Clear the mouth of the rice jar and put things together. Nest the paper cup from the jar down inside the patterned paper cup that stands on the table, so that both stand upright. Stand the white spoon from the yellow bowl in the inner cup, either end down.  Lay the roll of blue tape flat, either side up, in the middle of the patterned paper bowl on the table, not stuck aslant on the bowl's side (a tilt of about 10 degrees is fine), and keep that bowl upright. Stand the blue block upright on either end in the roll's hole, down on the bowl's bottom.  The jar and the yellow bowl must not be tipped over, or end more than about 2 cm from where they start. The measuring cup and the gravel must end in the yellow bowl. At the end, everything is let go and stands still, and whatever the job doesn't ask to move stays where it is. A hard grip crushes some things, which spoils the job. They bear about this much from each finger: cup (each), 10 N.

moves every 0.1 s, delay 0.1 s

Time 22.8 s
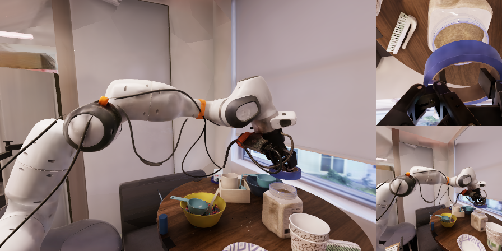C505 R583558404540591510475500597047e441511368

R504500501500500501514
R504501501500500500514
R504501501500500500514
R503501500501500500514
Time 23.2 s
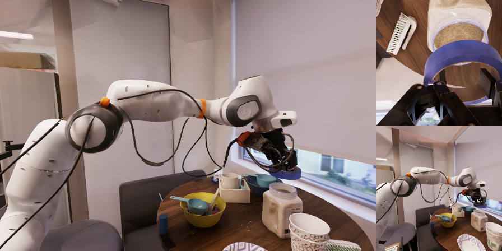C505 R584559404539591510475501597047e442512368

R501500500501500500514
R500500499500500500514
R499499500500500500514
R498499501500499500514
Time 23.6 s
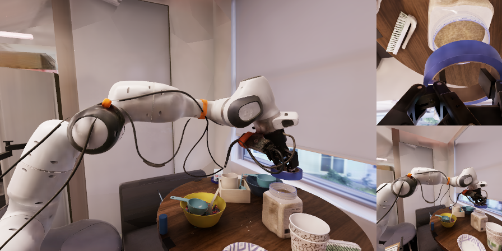C505 R584559404539591510475500597047e442512368

R498500501500499500514
R498500501500499500514
R498500501500499500514
R498500500500499500514
R498500500500500500514
R498500499500500500514
R499500499500500500514
R499500499500500500514
R499500499500500500514
R499500499500500500514
R489498489500501500514
R480495479500502500514
R470495470500503500514
R463495464500503499514
R459497461500504499514
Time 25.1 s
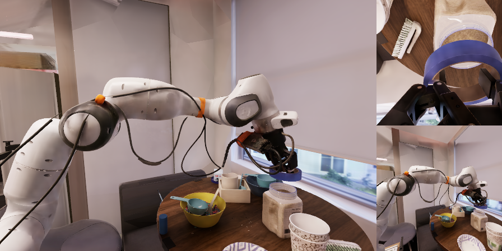C505 R580558398539592510477499597047e437508365

R467499470499503499514
R467504470499502499514
R468509469499503498514
R466512465499503498514
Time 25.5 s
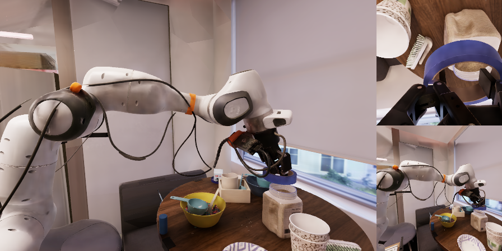C505 R571557391538592509480498598047e429503362

R473510471498502498514
R472511470498502498514
R471513469498502497514
R469516465498503497514
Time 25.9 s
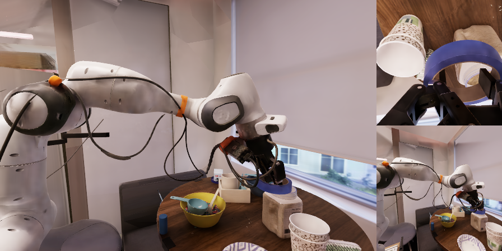C505 R564561383538592508483498599047e420499358

R475513472499502497514
R474515472499502497514
R474518472499502497514
R472523469498502498514
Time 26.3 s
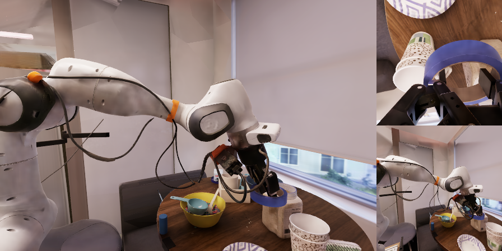C505 R556566375539592507487498599047e412497355

R479517475498502498514
R480520476498501497514
R480523477499501497514
R478529474499502497514
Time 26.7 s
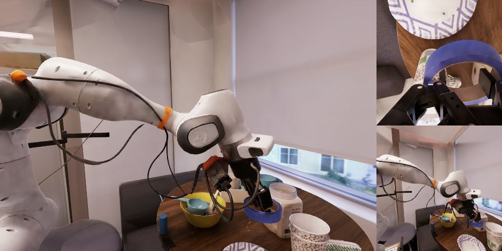C505 R550573369538592506489499599047e408496353

R483522479499501497514
R484524479498501497514
R485527480498501497514
R484533479498501497514
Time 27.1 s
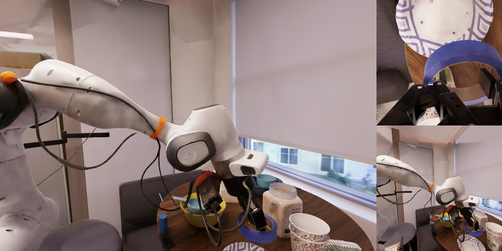C505 R544583363539592505491499600047e404495352

R488524483499501498514
R491526487499500498514
R496525490499500497514
R498526492499499497514
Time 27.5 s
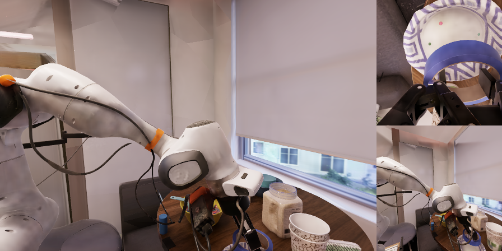C505 R540592360538592504492499600047e404495351

R500526493499499497514
R503522493499499498514
R505518494499500498514
R507515495499500498514
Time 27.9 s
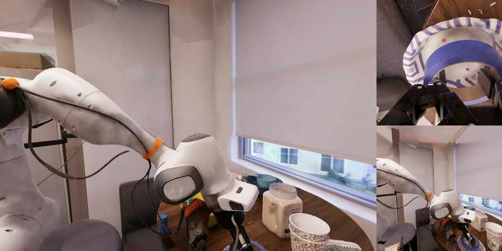C505 R538599359539592504492499600047e405495351

R508512496500500498514
R508511496500500498514
R508510496500500498514
R508510497500500497514
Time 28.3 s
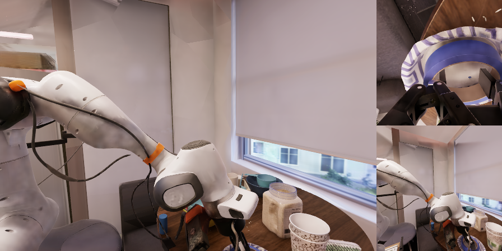C505 R538603358539592503492499600047e407496352

R508510497500499497514
R507508497499499498514
R507505497499499498483
R507502497499500498483
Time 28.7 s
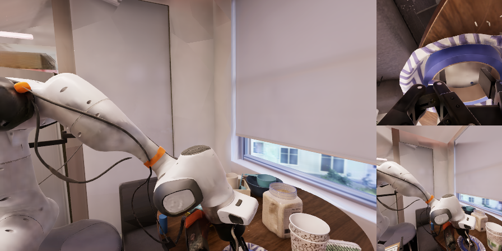C505 R538606358539592504492499600047e409496352

R507501497499500498483
R507501497
R507502497499500498491
R506502497
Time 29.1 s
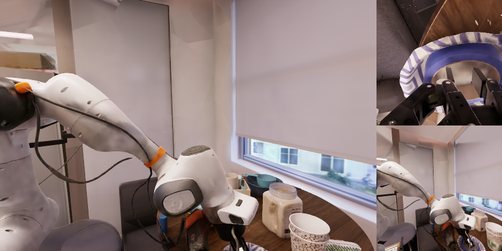C505 R539606358540592504492500600030e409496352

R504502497
R500500500500500500500
R500500500
hold
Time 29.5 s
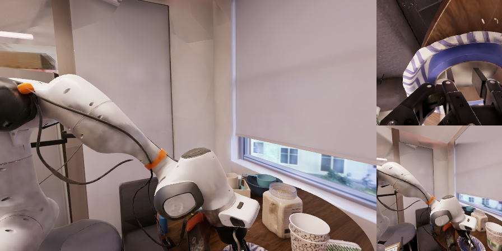C505 R539606357541591503493500600030e410496352

hold
R500499502
R500499502
R500499502
R500499502
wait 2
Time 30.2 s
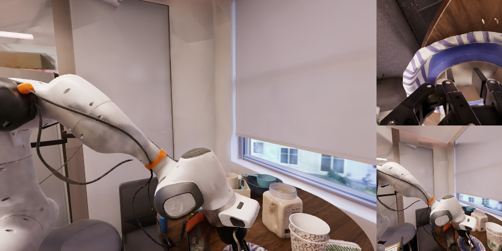C505 R539606357541591503492500600030e410496352

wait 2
R498486501
R496474501
R486457506500499501521
R474445511500498502521
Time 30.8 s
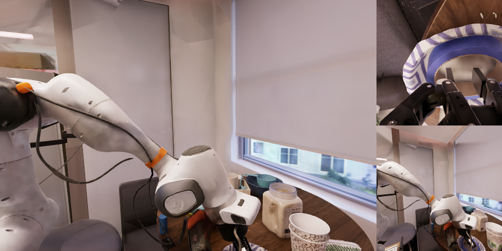C505 R540604358541591503492500600032e408496352

R462453517499495503518
R453466522498494503509
R449481524498494504500
R446493525498494504500
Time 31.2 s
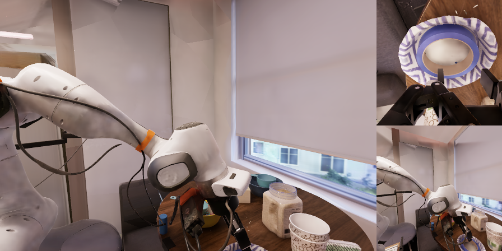C505 R532590364538592506485499599051e396495349

R446497524497494504500
R447498523497494504500
R447497522497494504500
R447496522497494503500
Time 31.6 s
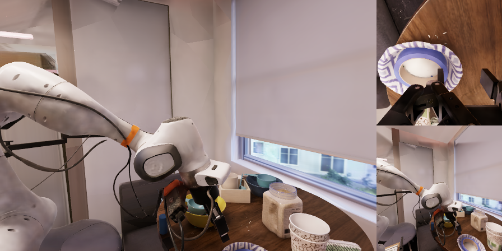C505 R521589372534594508478499598051e387495348

R448495521497494503500
R447495521497494503500
R447496520497494503500
R448496520497494503500
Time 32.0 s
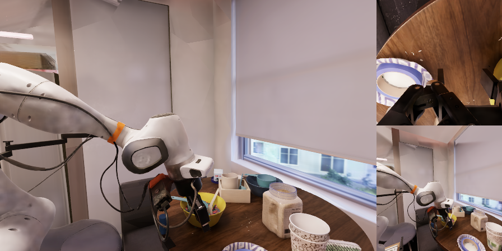C505 R508588381529595510469499595051e377497345

R449496520497494503500
R449496521497494503500
R450497521498495503500
R451497521498495503500
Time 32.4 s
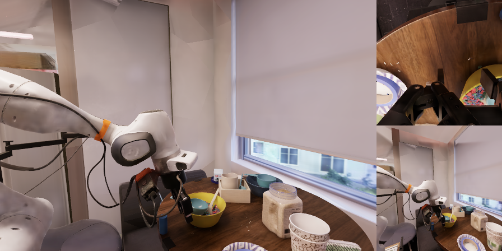C505 R495587388525596511460500592051e369499341

R455498518498496503500
R461498514498498502500
R467499510498499502500
R474500506
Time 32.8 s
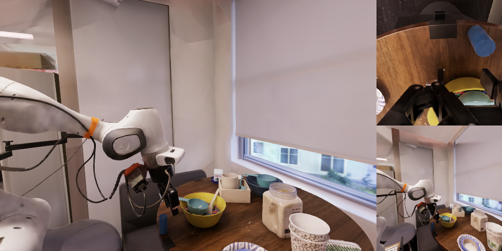C505 R484586396521597512453499588051e363502338

R478500504499501501500
R481501503
R483501502498502501500
R484501501498502500500
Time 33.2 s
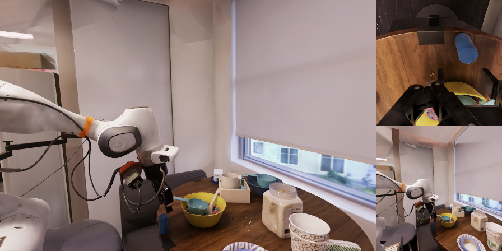C505 R479585399519597512451499587051e361504336

R485501501498502500500
R485501501
R485501501498502501500
R487501499498503500500
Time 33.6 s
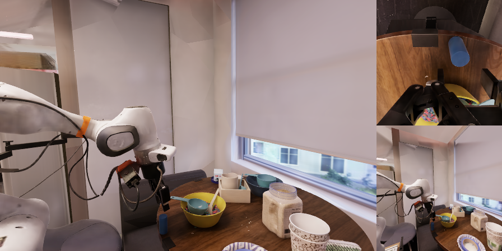C505 R476585401518598512449499586051e360504335

R490502497498503500500
R493502496498504500500
R494502495499504500500
R494502495499504500500
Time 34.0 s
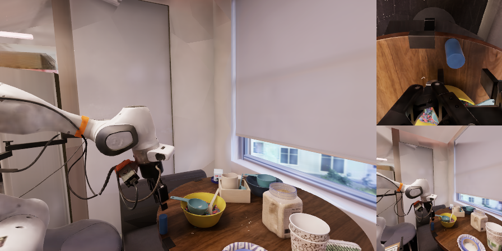C505 R475585401518598512448499585051e359505335

R494502495499504500500
R495502496498503500500
R497501496
R499500497
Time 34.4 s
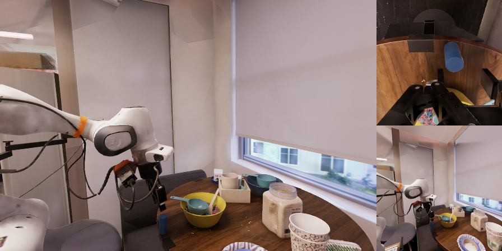C505 R473585401517598511450499587051e358505334

R502500496
R503500496
R503500496
R503500497
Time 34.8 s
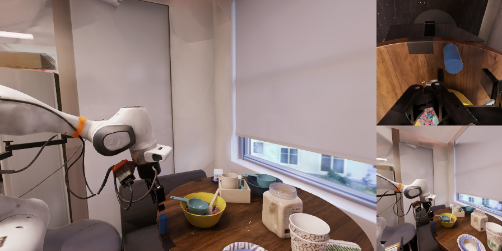C505 R473585401518598511451499587051e358506334

R502500498
hold
hold
hold
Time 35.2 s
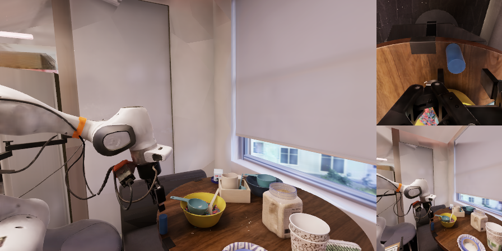C505 R473585400518598510451500587051e358506335

hold
R504511501
R506520502
R508526502
R509523503
R509521504
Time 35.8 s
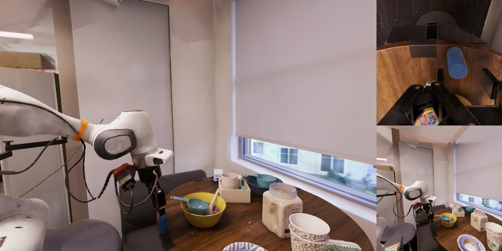C505 R474589400517598509451500587051e359505335

R509518504
R508516504
R507515503
R506513503
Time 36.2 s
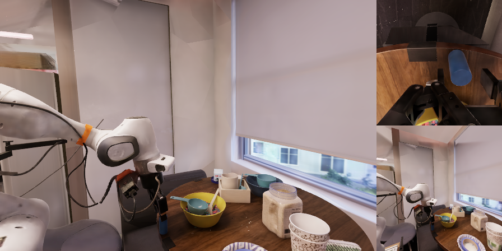C505 R475594400517598509451500587051e362503337

R506513503
R506512503
R506511503
R506509503
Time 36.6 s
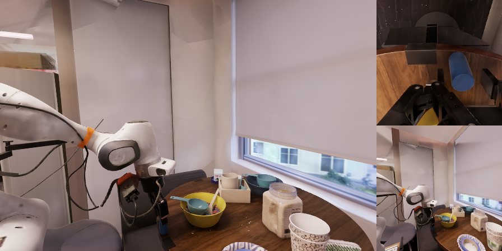C505 R475597400517598509451500587051e363502338

R506506503
R505504503
R505503502
R505502502
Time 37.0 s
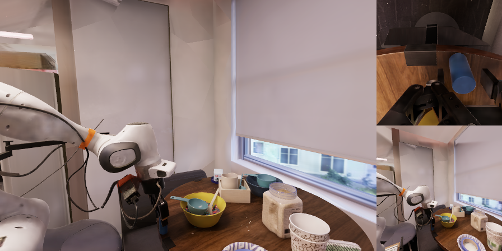C505 R475598400517598509451500587051e364502338

R505502502
R504503502
R502502501
hold
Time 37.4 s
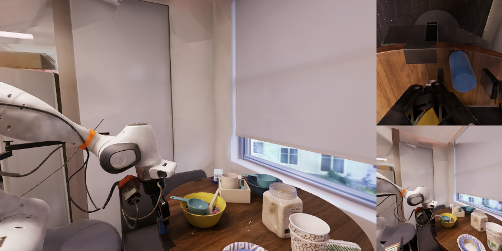C505 R476599401518598510451500587051e364502338

hold
hold
hold
R500500500501500499460
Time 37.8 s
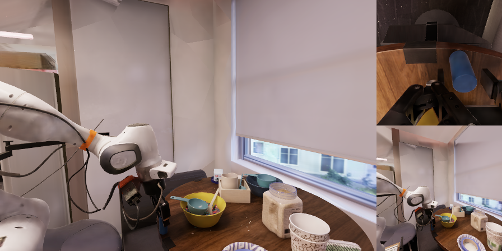C505 R477599401518598510451500587051e365502339

R500500500501500499460
R499500499501500500460
R499499499500500500461
R499499499500501500470
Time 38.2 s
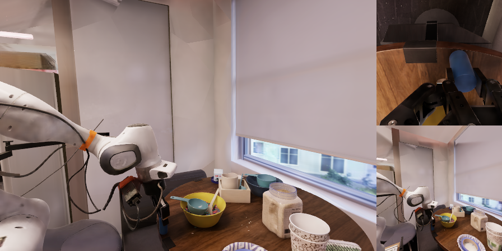C505 R477599401518598510451500587030e365502339

R499499499500501500470
R499499499500501500470
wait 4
R505488497
R511477494
R526464487
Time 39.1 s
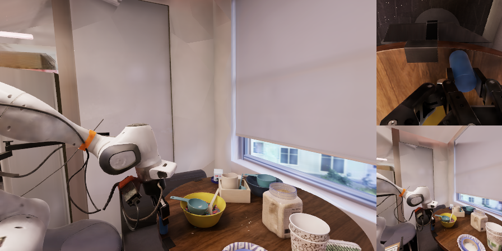C505 R477598400519598510452500587029e364502338

R538455482
R541457481
R540464483
R528480491498498503490
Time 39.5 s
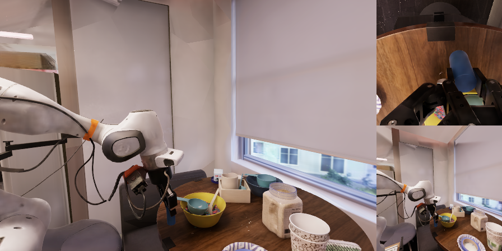C505 R487584394521597512453500588029e364502339

R519492497498498503490
R511500501498498503490
R507502502498498503490
R506502501498498503490
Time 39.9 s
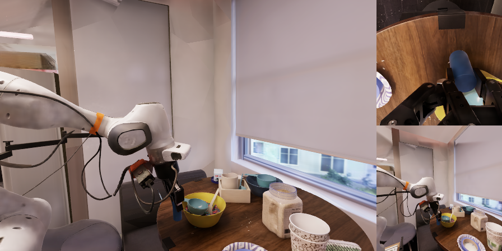C505 R490582393521597511453500588029e367501339

R506500501498498502490
R506500501
R504500501
R502501501
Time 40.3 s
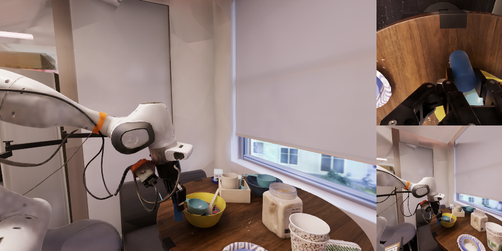C505 R491582393519598510452500587029e369500340

hold
hold
hold
R498499500
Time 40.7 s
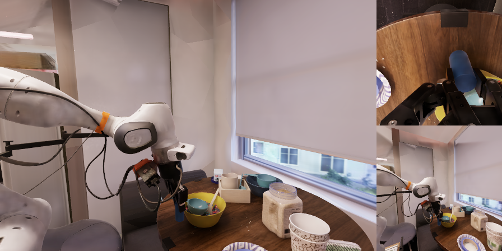C505 R492583393518598510451500587029e370499341

R498499500
R498499500
R498499500
R498499500
R498499500
R498499501
R498500501
hold
R498501501
R499501500
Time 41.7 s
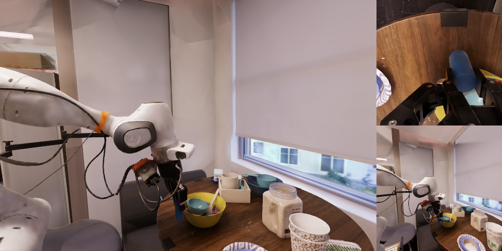C505 R491582394519598510451500587029e370499341

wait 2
R511501492500503500490
R523500484500505500490
R534500476500507500490
R545499472500509500490
R552500471500510500490
